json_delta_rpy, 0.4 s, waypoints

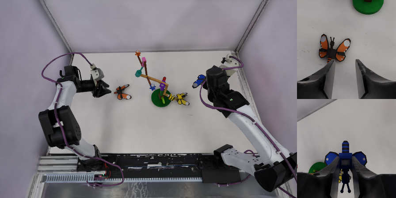R 327 -244 281, 88 -24 -41, -36 -89 -27, 21. L 355 252 168, 35 -84 -42, -92 -39 0, 33. Camera -150 17 968, 48 2 -88, -1 -100 -3

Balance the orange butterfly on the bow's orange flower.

{"right": {"position": {"x": 0.2, "y": 0.0, "z": -0.2}, "rotation": {"roll": 0.0, "pitch": 0.1, "yaw": 0.0}, "grip": 0.00}, "left": {"position": {"x": 41.1, "y": 53.2, "z": -77.8}, "rotation": {"roll": -0.5, "pitch": 0.0, "yaw": -10.9}, "grip": 0.37}}
